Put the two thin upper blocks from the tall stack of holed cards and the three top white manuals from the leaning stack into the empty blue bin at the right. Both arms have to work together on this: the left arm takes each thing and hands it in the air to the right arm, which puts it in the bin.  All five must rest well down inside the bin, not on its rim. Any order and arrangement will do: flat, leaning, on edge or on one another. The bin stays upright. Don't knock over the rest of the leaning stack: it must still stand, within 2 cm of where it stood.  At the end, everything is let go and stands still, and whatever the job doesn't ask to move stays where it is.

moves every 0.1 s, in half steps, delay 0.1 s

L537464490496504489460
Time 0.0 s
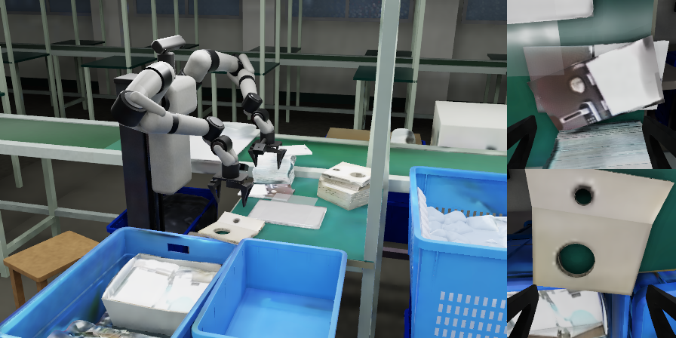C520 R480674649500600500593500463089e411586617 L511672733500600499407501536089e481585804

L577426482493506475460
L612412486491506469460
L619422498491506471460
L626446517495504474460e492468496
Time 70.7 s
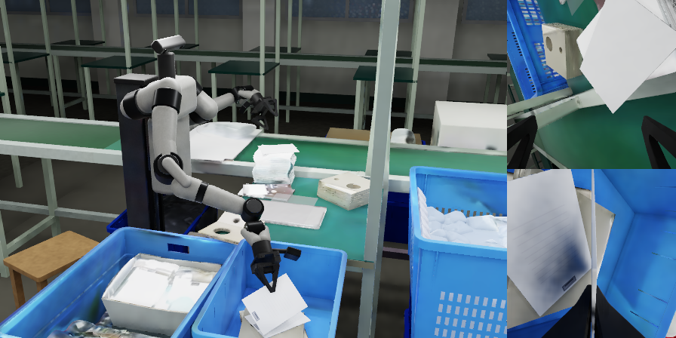C520 R511706570522567429519426435002e433635629 L518644795549564441458577549088e422645807

R500502500500502500540 L539512479503492503500
R500502500500502500540 L578522458507486508500
R500504500500500500540 L601520445507482508500
R497506499501500502529 L603514451508482505500
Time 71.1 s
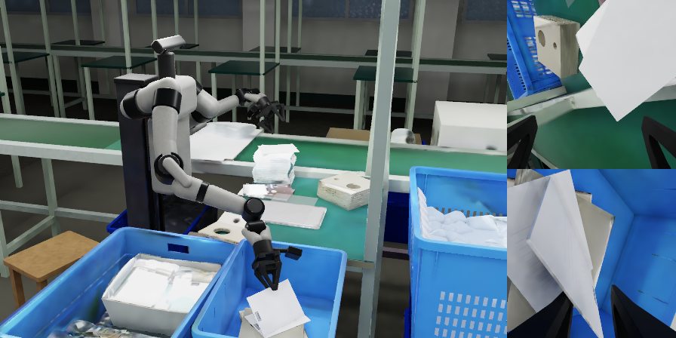C520 R512706570522568430519426435037e434635630 L528649789549568446451573548088e427647806

R494528502520500508516 L603518451508482505500
R496548506536500512507 L603516451510482505500
R500546506543500512500 L603514451510482505500
R504546511543500512500 L603514451511482507500
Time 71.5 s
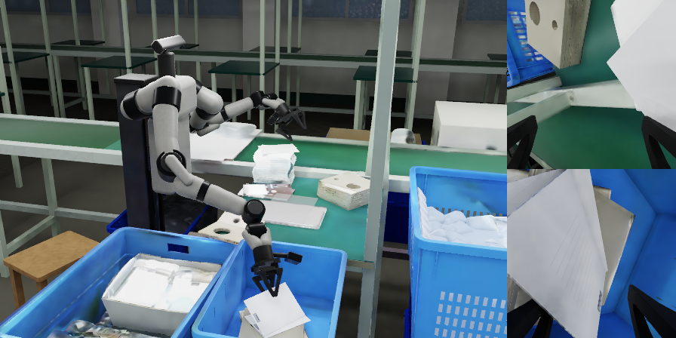C520 R510711569518579441522438424059e437632629 L548654779551574456441567545088e439647807

R499530522536500510500 L562524473507490502500
R497514531529500508500 L523532494505496496500
R496478536514500503500 L496536508
R489456534501500502500 L486536507
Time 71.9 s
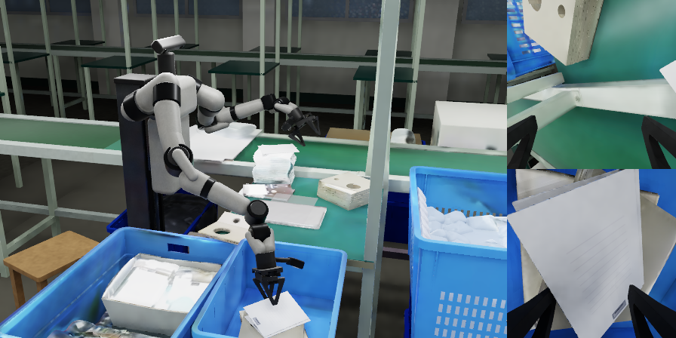C520 R510716574513591460526458413059e440628629 L558659773553576462438565544088e447645808

R487420518493500498500 L479518508
R480396499489502500500 L474510503
R482376487487504500500 L472506504
R493366488487502499500 L470508505
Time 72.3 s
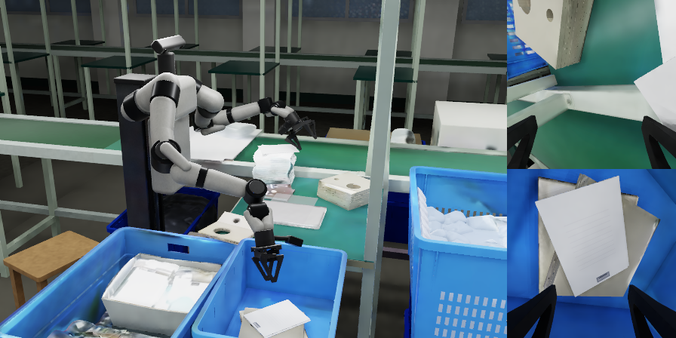C520 R510699578514589457525455414059e432622622 L555662773553576462438565544088e443647807

R499394515482482492500 L474510505
R496428542479464489500 L481516505
R486458561481458490500 L474514503
R484464559482458492500 L463510503
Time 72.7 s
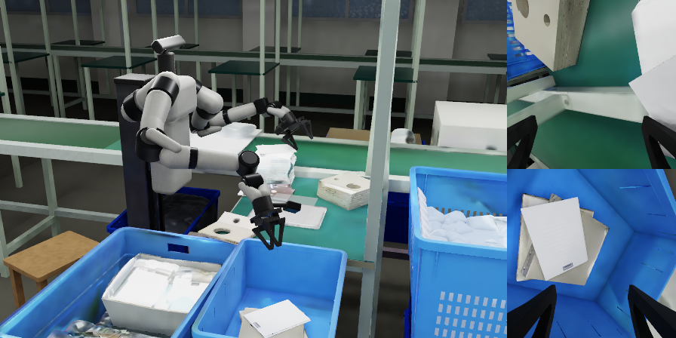C520 R512677583530581449534441426059e422611616 L551661773554575462438566544088e439649806

R492450552481458488500 L456514503
R496446553478458487500 L459516505
R495448551478458487500 L458516503
R498452556482456487500 L456516503e465520475
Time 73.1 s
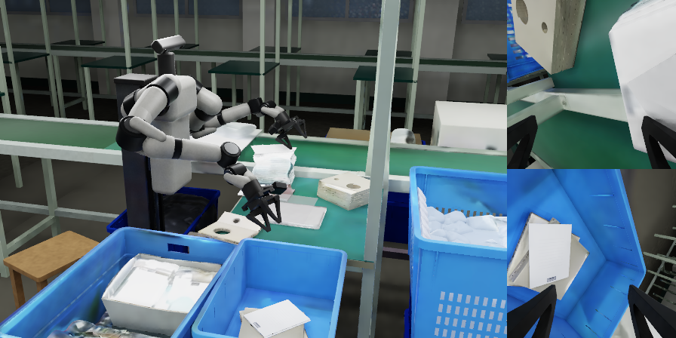C520 R513666596553570452547429448059e411602614 L544661773554575462439566544088e434650805

R504452556486456486500 L474494505e488516479
R508454557491456486500 L492474507
R515460563495454487500 L467462527497502499500
R519460563497454486500 L436460547495504491500
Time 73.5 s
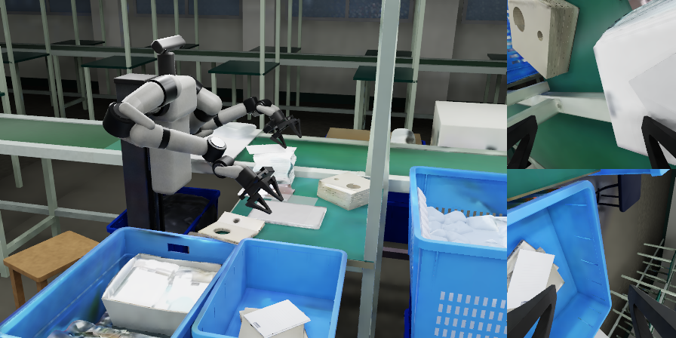C520 R515656609573560468552420470059e404592614 L539658773552576461438565544088e429653802

R521462567501454487500 L415476557493504492500
R523462566501452487500 L411488559490502497500
R524460566501452485500 L412478561492502495500
R527456560501454485500 L411478559492502495500e443498474
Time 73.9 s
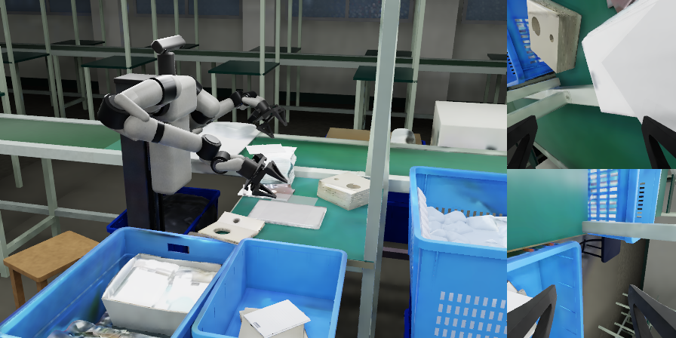C520 R520649625585552497552415488059e401587615 L524650783556570455446572544088e419653798

R527460560503454484500e513498501 L411480559493502494500e447494477
R528460564503454484500e521506499 L413476558493502492500
R530456570503452484500 L448490538
R532456574503452484500 L481504518
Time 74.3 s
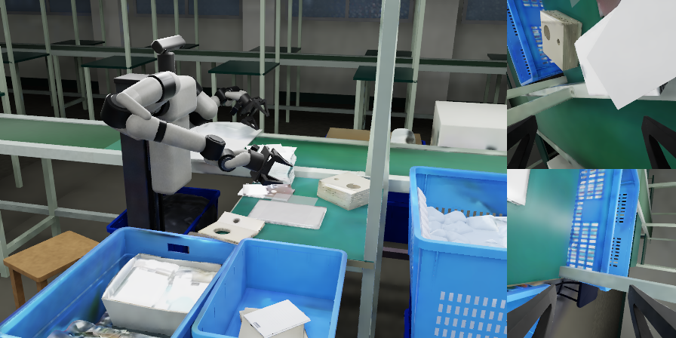C520 R525641638586543527544410503059e404587614 L508644793559564450452577541088e409651795

R521474539501472491500 L498506501
R507498512502492499500 L499504503
R500506500 L499504503
R500504496 L499504503
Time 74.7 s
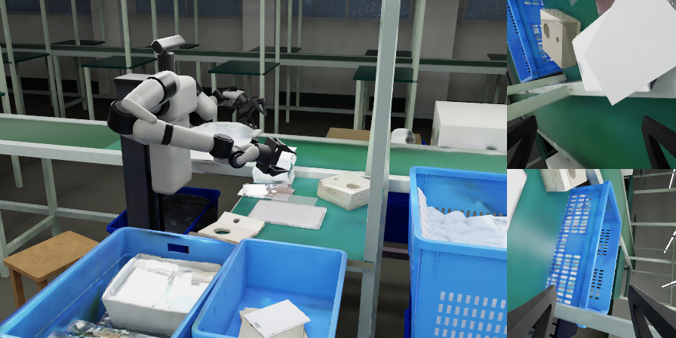C520 R528636645583537543537408509059e407591614 L506644794559563450451577540088e408650794

R500504496
R501504497
hold
hold
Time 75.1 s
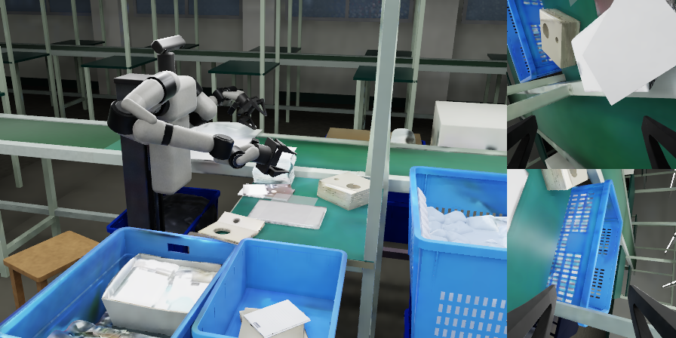C520 R528636645583537542537408509059e407591614 L506644794559564450451577540088e407650794

hold
hold
L478528504486500486460
L455556506474500469460
L441574513463496463464
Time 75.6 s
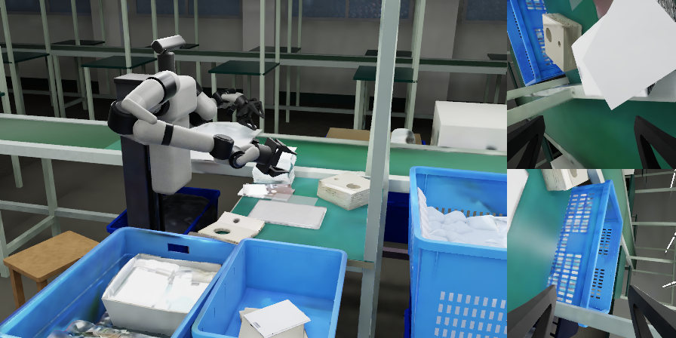C520 R528636645582538542538408509059e407591614 L504648794561558446457582539065e407652791

L441568513465496462485
L458564507466496461500
L474560503468494461500
L492546490473496467500
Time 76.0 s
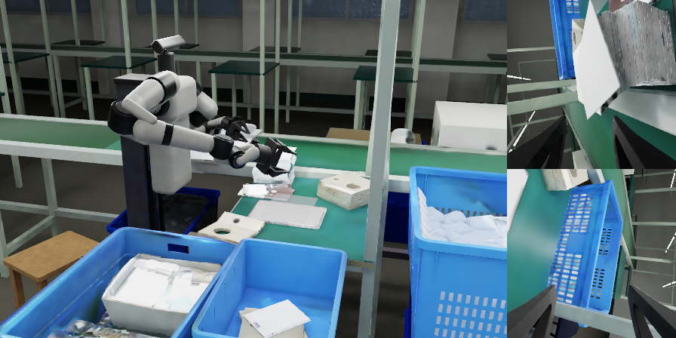C520 R528636645582538542538408509059e407591614 L493663795573528438478596517038e404659779

L493540486476502470500e485496495
L495540474481502477500e489502483
L503528463485502482500
L514514452489500487500
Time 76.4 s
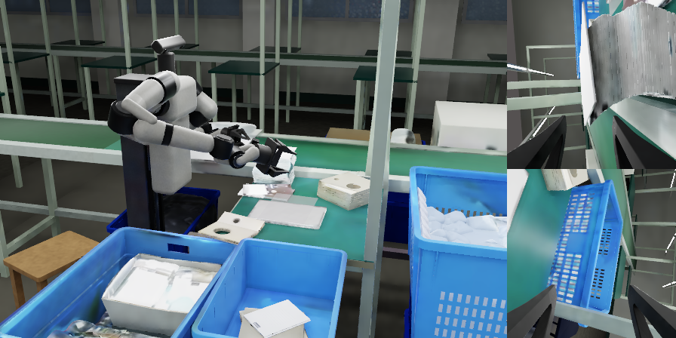C520 R528636645582538542538408509059e407591614 L494668792576513436490599508038e403659777

L523498453493498492500e493506475
L518490474498500494500e488496496
L503496490
hold
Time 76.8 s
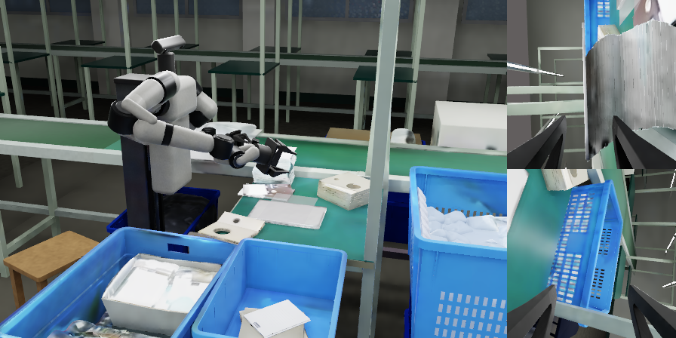C520 R528636645582538542538408509059e407591614 L497669784576507435494600504038e403660772

hold
hold
R503500503502498499484 L501498502497500499461
R507498506504498500484 L500498500497500499461
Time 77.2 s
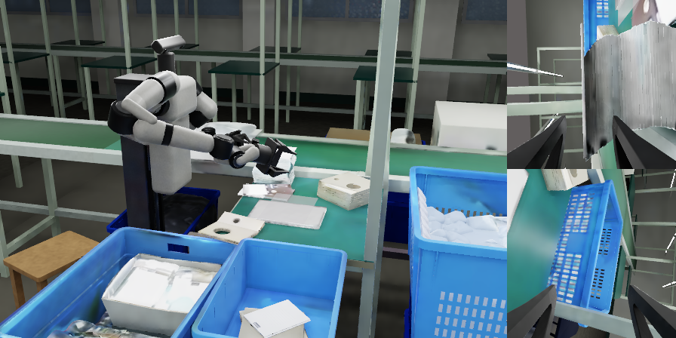C520 R528636645582538542538408509056e408591614 L497669785576507435494600504032e402660772

R510496509506496500491 L501498502499498498475
R509496512509494501500 L500498500500500500495
R508498510509496501500 L503468497503502503500e470474535
R509500512509496501500 L506428493503506503500
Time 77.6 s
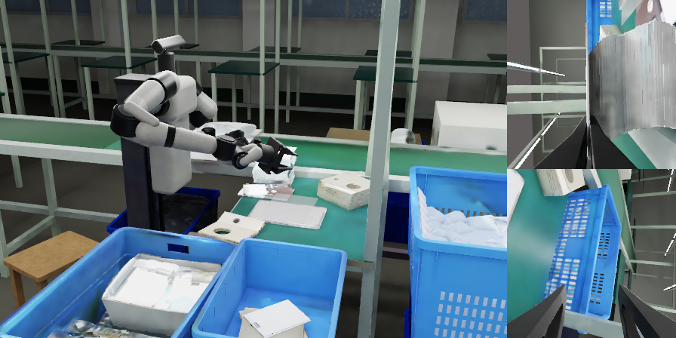C520 R530636646581536546538408506043e409593614 L497668785576506436495600503002e402660773

R509498512508496499500 L522406473507518508500
R511496511508496499500 L542404459510526509499
R509498512509494501500 L569414438512534508499
R509498512507494502500 L583428431510536509499
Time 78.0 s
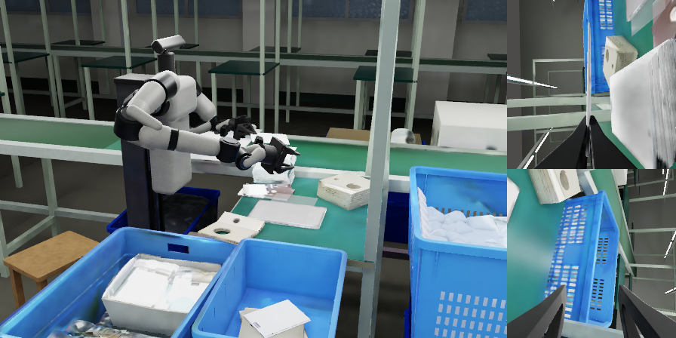C520 R532635648580534550537407502043e411596614 L503651780568514428489599509001e402654785

R510498509507496502500 L599448423509538507499e616488589
R509496512508496499500 L609458419507540506499e649500568
R511496511508496499500 L617458424503536503499
R509496512509494501500 L618452426505534502499
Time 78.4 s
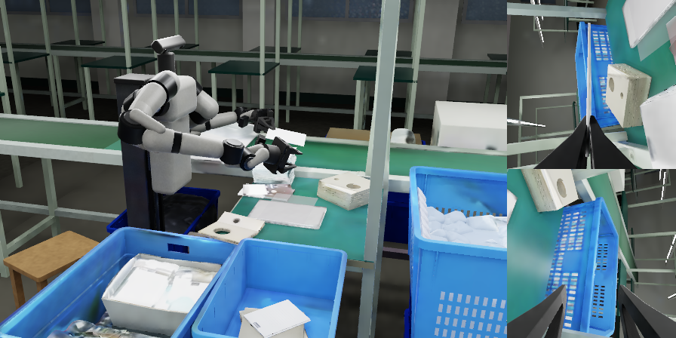C520 R534635650578532553538407500043e414599614 L522644766546523414485597517001e423650803

R509496512509494501500 L611456420503534503499
R510496509508496499500 L609456421505532502499
R509498512508496499500 L583462407501524504499
R509498512509496501500 L561460394498516505499
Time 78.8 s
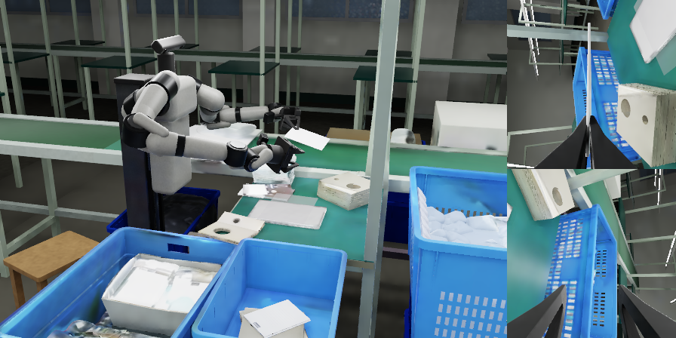C520 R536634651577529557538408496043e416601614 L543640750525526407483596523001e453641811

R509498512507496502500 L531470376493508509499
R510496509506496500500 L514480367492504512499
R508494510508494499500 L504476362487504511499
R510494509509494501500 L506480361485504512499
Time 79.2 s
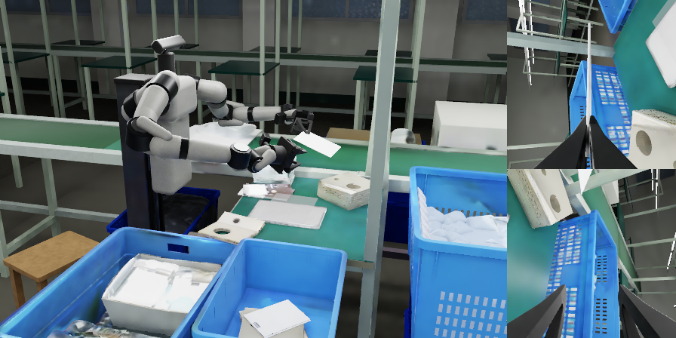C520 R538634653575527560539408493043e419604615 L549638725517526405475594521001e467638807

R511496511509496501500 L508476361485502512499
R509496512508496499500 L510472360485502512499
R526502529506496498500 L507472359487502511499
R545514541 L508476361487502511499
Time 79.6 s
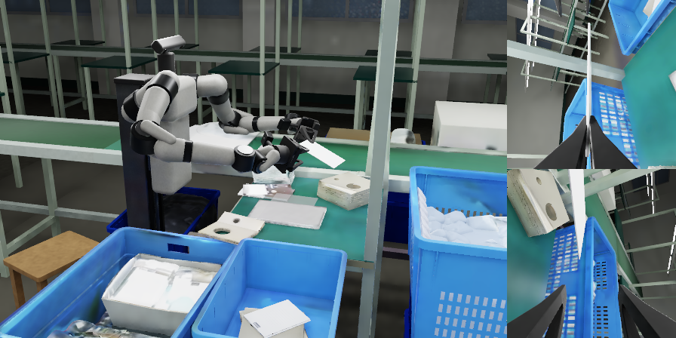C520 R540634655573524564539409490043e422607616 L550637697513520403464592514001e474643795

R549516550 L507480416489500506499e532504450
R546514545 L506480470e516492486
R536512534 L510486503
R527508526 L505492502
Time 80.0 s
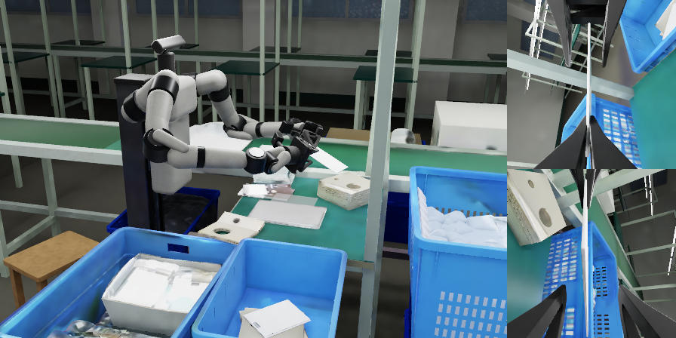C520 R549636663573523564539409488043e429614619 L550636682511516402460591510001e479645786

R514504514 L504492500
R506502504 L504492500
L503494501
L503496501
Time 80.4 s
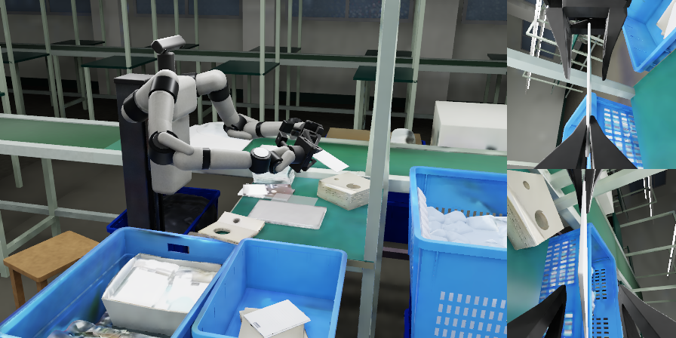C520 R551636665573522565538408488043e432615620 L550635683511516402460591510001e480645786

hold
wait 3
R498502501499500503460
R498502501499500503460
R500500500500500500470
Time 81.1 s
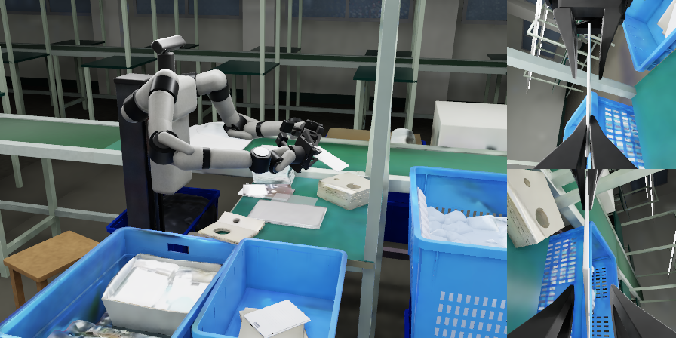C520 R552637665573523564539409489019e432615620 L550635683512516402461591510001e480644786

R500500500500500500491
hold
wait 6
R499500498 L499502496503502501540
R498500494 L498502494501502502540
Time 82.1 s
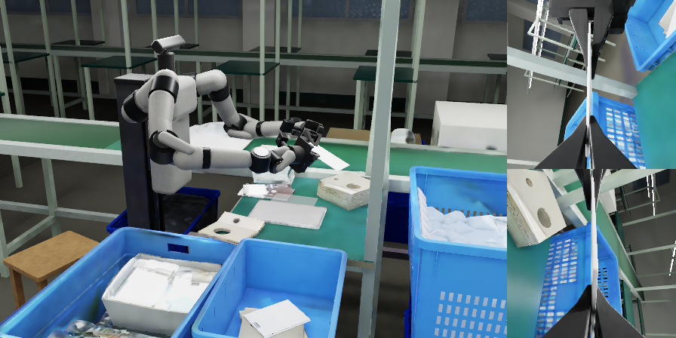C520 R552637665573524564539409489001e432615620 L551635683512516402461591510006e480644787

R476504460498506501499 L493492528500500500540
R454510423497514503499 L487484558497500499540
R445518405496526506499 L483492581500500500540
R450526406494534507499 L475502582501500502532
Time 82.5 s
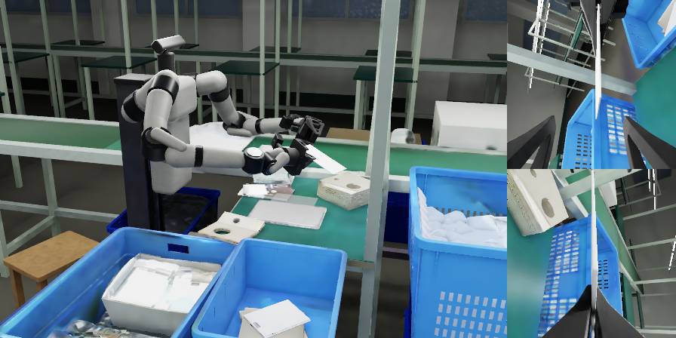C520 R546638656576526559540409489001e426611617 L550632690512515402461592509065e478643792

R454528417492542507499 L467504585501502502516
R455536421491548510499 L466504585501502502506
R457536424489548511499 L478508549
R461532423489550511499 L485510512e490488519
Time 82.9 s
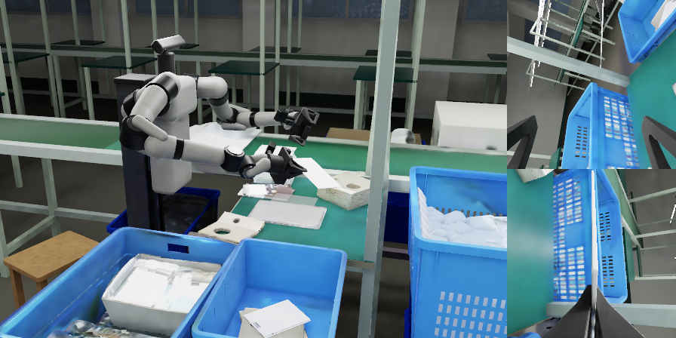C520 R538642639589533532539410483001e414602614 L546632707513516402461591510088e471639802

R461532425491550510499 L490504495e500494506
R460532427491550510499 L495498498
R459532425491550510499 L495496498
R459532430491550510499 L495496498
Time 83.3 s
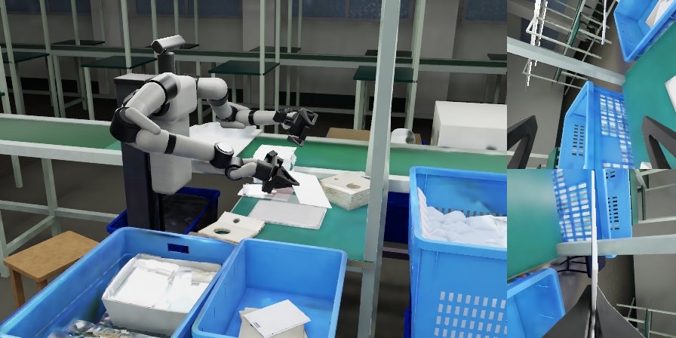C520 R531648623592540496538411476002e409597614 L545633708512517402460591511088e470638804

R460532432490550508499 L497498497
R460534434490550508499
R462534437491548510499
R464534439493548509499
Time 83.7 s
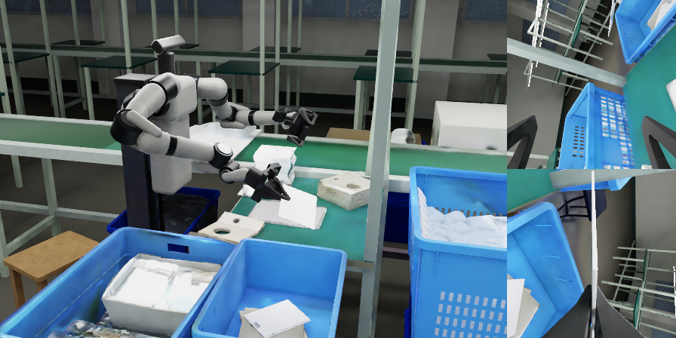C520 R523653607581543460533410470002e410600614 L545632708512516402460591510088e470638804

R467542435495548510499e519570506
R467554433498548511499e521584509
R472572436505542513499
R476588436511540513499
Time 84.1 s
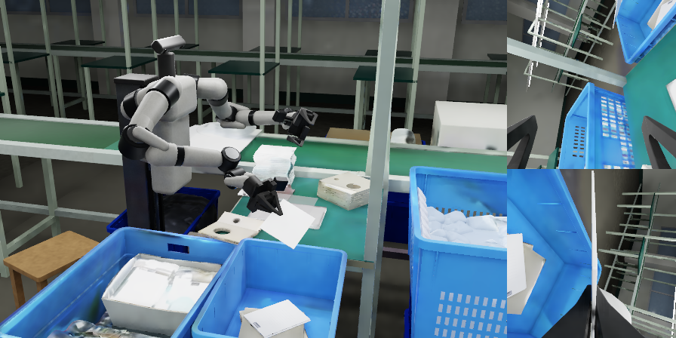C520 R516661593560546434528411464002e414611615 L545632708512516402460591510088e470638804

R483596432518540513499
R491604435524540512499e546574532
R493608447526534512499e547568536
R494606455521528509499
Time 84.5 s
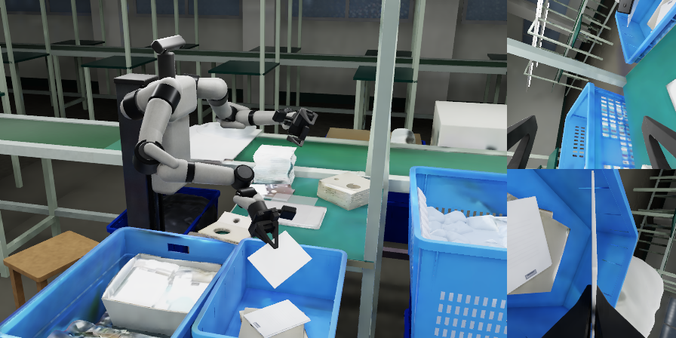C520 R513679578535558427523419447002e422624620 L545632708512516402460591510088e470638804

R496598467515520507499
R501586474512514504499
R508570486506506500499
R507564491
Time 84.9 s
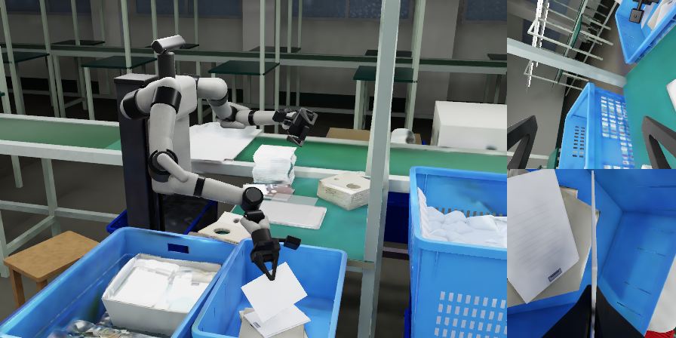C520 R511698570521567429520425436002e430632626 L545632708512516402460591510088e470638804

R506540500
R500520504
R503500503
R506494498
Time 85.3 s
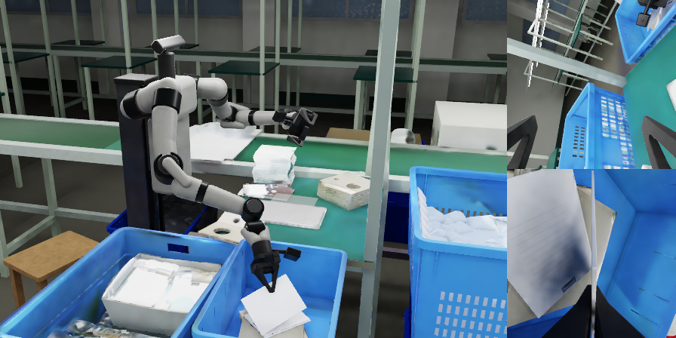C520 R510706570521568430520427435002e433635629 L545632708512516402460591510088e470638804

R506496498
R506496498
R504496500
hold
hold
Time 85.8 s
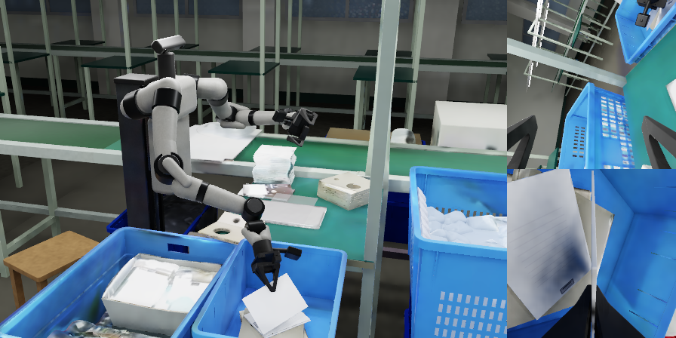C520 R511705569521567429519426435002e434635629 L545632708512516402460591510088e470638804

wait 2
R500502500500500500540
R500504500500500500540
R500504500500500500540
R501504502502500499529
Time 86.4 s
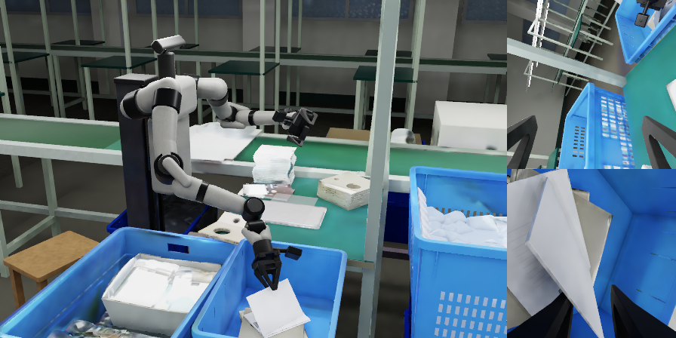C520 R511705569522567429519426436037e434635629 L545632708512516402460591510088e470638804

R498528505519500506516
R496552508538500511507
R496556508546500515500
R505544509545500513500
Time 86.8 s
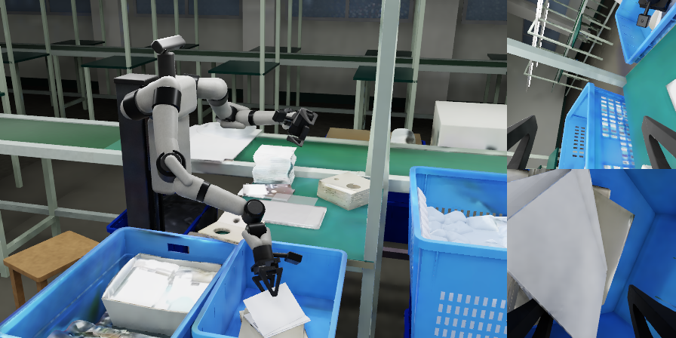C520 R510711569518578441522438425059e436633630 L545632708512516402460591510088e470638804

R504524522536500510500
R500510534529500508500
R497480537514500503500
R487460535
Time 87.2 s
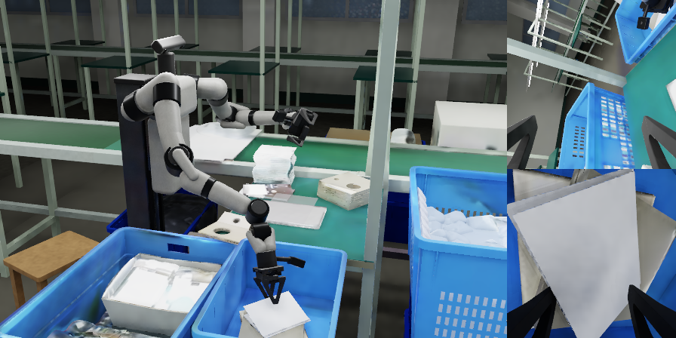C520 R511715574513591460525458413059e441628629 L545632708512516402460591510088e470638804

R485422518493500498500
R481396501489500500500
R485380493487500500500
R490370491487502499500
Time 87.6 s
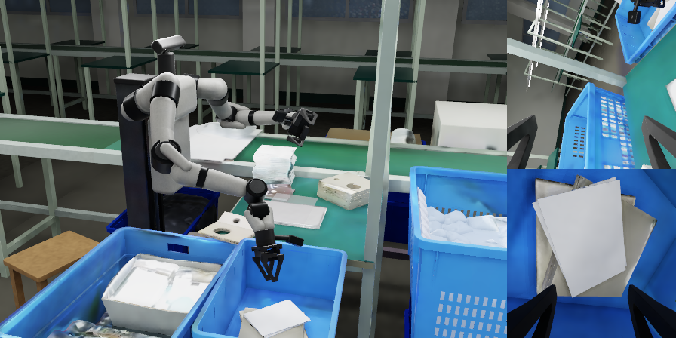C520 R510699578515589457525454415059e432622623 L545632708512516402460591510088e470638804

R493372494493502498500
R492378496
R490428497
R494476500
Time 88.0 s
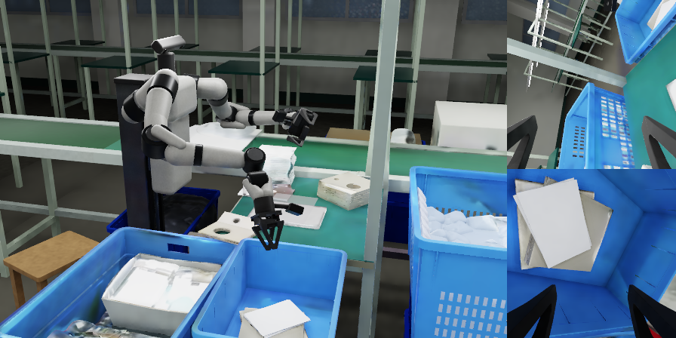C520 R510673576517586451524449418059e428610618 L545632708512516402460591510088e470638804

R490514508
R488518509504500505500
R490514508
R492512507
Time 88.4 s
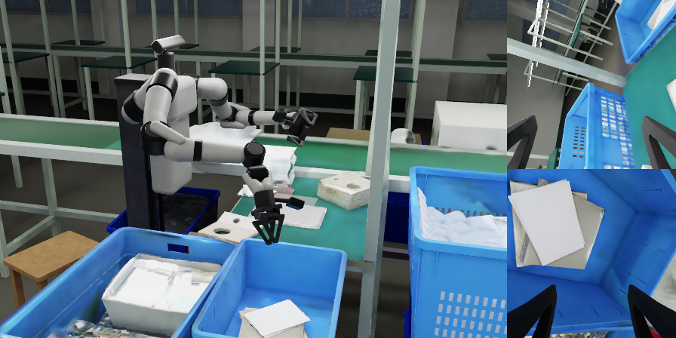C520 R510671576517585451524448418059e428607617 L545632708512516402460591510088e470638804

R493508505
R494506502
R496502501
hold
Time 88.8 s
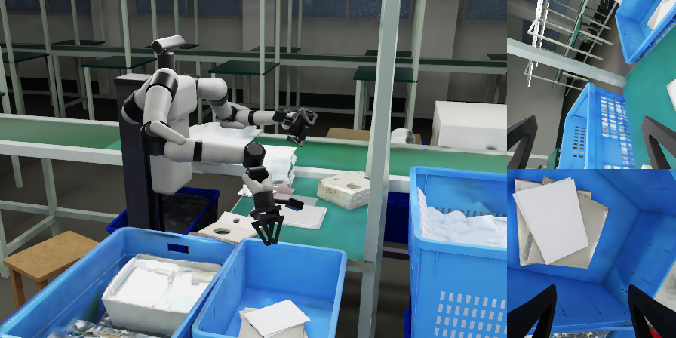C520 R510672577516586452524449417059e428608617 L545632708512516402460591510088e470638804

hold
hold
hold
hold
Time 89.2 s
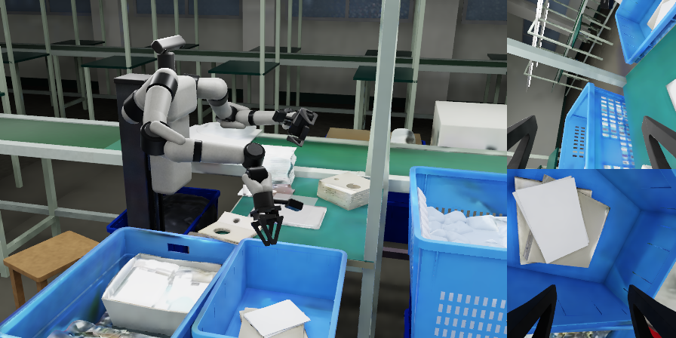C520 R509672577515586452524449417059e428607617 L545632708512516402460591510088e470638804

hold
hold
hold
hold
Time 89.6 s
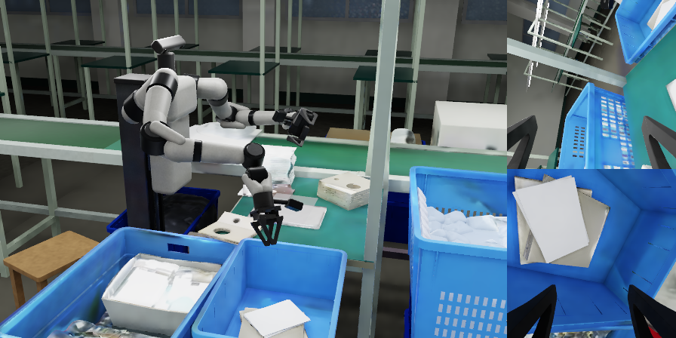C520 R509672577515586452524450417059e428607617 L545632708512516402460591510088e470638804

hold
hold
hold
hold
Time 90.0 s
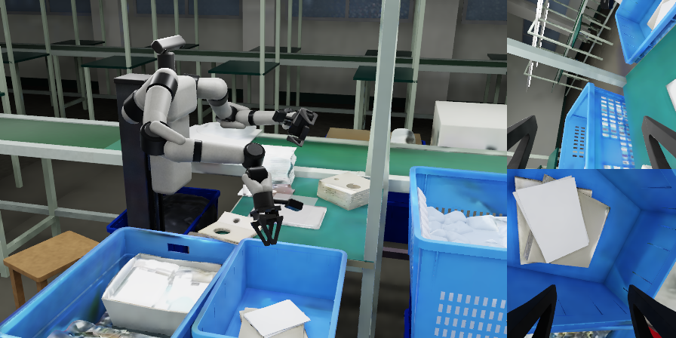C520 R509672577515586452524450417059e428607617 L545632708512516402460591510088e470638804

done
